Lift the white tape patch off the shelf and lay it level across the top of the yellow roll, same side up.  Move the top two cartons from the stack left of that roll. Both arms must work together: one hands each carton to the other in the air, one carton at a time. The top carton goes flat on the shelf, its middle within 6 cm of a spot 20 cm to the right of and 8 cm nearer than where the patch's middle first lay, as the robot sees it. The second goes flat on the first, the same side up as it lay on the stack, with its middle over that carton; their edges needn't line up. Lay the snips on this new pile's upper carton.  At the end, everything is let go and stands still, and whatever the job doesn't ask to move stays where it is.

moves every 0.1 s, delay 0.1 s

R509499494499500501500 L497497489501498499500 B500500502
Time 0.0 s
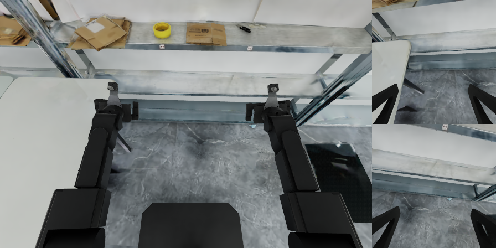C561 R574632346510554583599485498099e580606227 L437632349492554584599515500100e431607229

R517496488499501502500 L493496476501496498500
R529494481499502501500 L491492466502495497500
R536492477498503501500 L487492461502494497500
R535491478499503501500 L487488462503493497500
R523491486 L492490475503495498500
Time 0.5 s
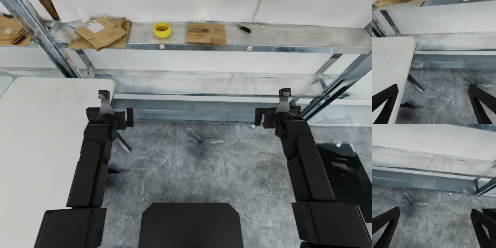C561 R583632338509558581599489497099e585605221 L432628336487551585599512508100e431607218

R522492486499501501500 L494490475503496497500
R524492482498501502500 L494491469502495496500
R535490478499503500500 L489488461503493497500
R527492484 L494495471501495497500
R522492486499501500500 L495492474502495497500
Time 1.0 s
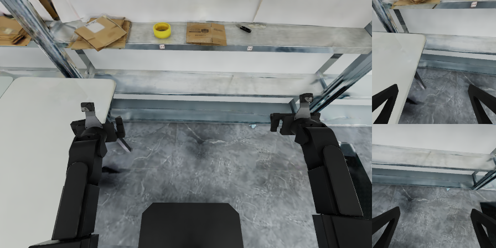C561 R593630330509561579600492495099e590603214 L428625324484549585599508514100e432605205

R523491484499501502500 L492488471503494497500
R534490478499502501500 L489486463504493496500
R526493484 L493496469501495497500
R524492484499502500500 L494489476501495498500
R525491482499501502500 L494480479502495498500
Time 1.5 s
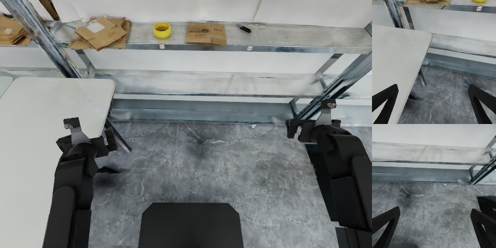C561 R603629323508564577600495493099e596599207 L424621311480547586598503521100e435602192

R534491477498502500500 L492474476503495498500
R537491476498503500500 L495480480501497498500
R532490478499502501500 L498480489
R532491477498502501500 L499478496
R528485481 L498485498
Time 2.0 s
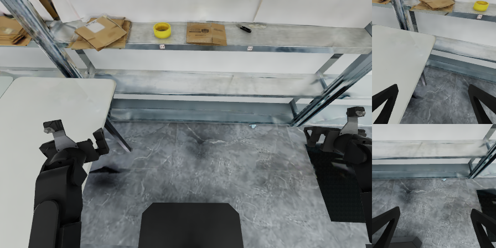C561 R616627312507567574600500490099e602594200 L423611305478546586597500525100e436600187

R522482487499501500500 L497493499
R514480491 L497498499
R512482494500500499500 L498498499
R508488495 L497498499
R504488498 L499498499
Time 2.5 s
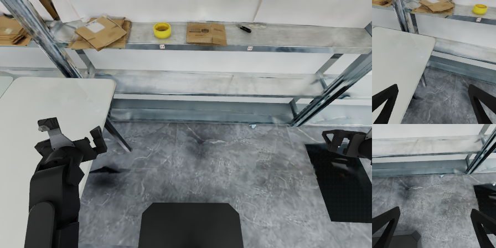C561 R625621306508569572599500489099e607589195 L422608304477545586597500525100e436600186

R501487499 L499499500
R502485500
R502485501
R502486500
R502486500
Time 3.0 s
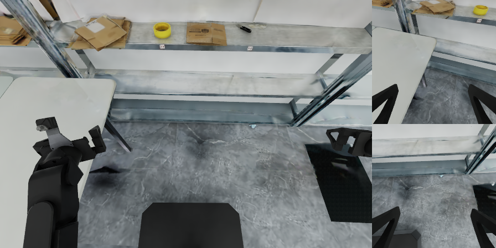C561 R624617306508569572599501489099e607589195 L422608304477545586597500526099e436600187

R502487500
R502490500
R501494500
R501495500
R502495500
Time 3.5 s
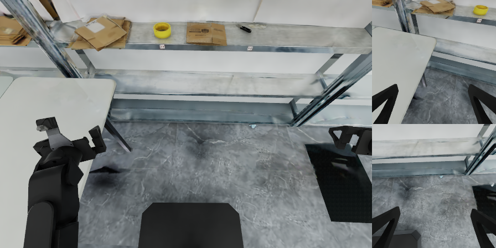C561 R625615306508569572599500489099e608588195 L422608304477545586597500526100e436600187

R501496500
R501498500
hold
B505500501
B510499501
B515499502
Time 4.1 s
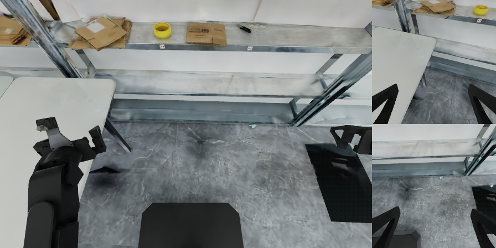C561 R625614306508569572599500489099e608588196 L422608305477545586597500526100e436600187

B519499502
B520498503
B520498503
B520498503
B520497503
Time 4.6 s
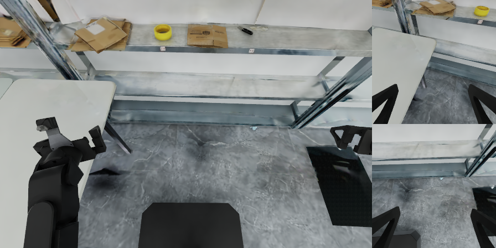C560 R627615309507569572599500490099e611588198 L424608306476545586596500526100e439601189

B520497503
B520497503
B520497503
B520497503
B520497503
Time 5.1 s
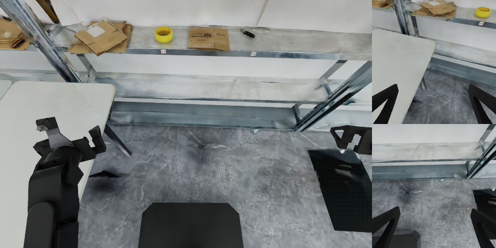C560 R624614310507569572600500490099e608588198 L421608306476545586596500527100e436601188

B521497503
B521497503
B521498503
B520498503
B520498503
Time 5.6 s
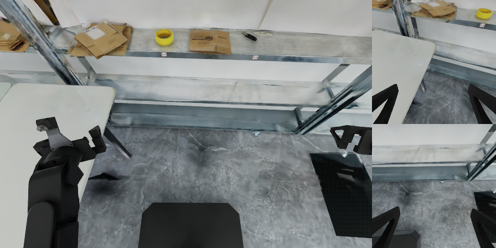C560 R624615310508569572599500490099e608589198 L421609307477545586597500526100e436601190

B520497503
B520497503
B520497503
B520497502
B520497502
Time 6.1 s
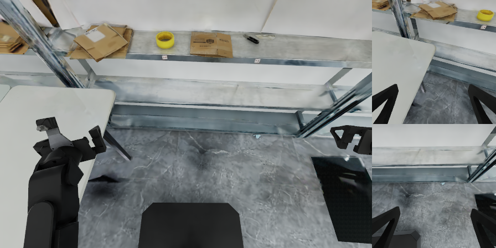C560 R624611310508569572599500490099e607585198 L421605307477545586597500526099e435597189

B520497503
B520497503
B520497503
B520497503
B520497503
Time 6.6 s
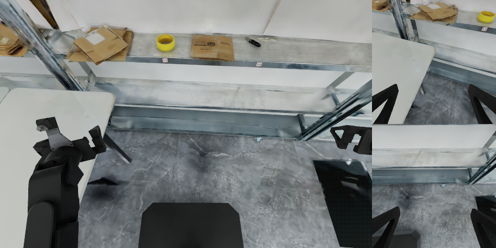C561 R624616307508569572599500489099e607589195 L421609305477545586597500526100e435602187

B520497503
B520498503
B520498503
B520498503
B520497503
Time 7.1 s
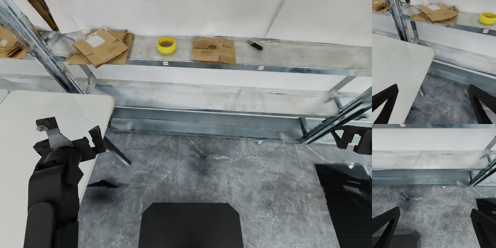C560 R624613311507569572600500490099e608587199 L421607307476545586596500527099e436600189

B521497503
B521497503
B521497503
B520497503
B520497503
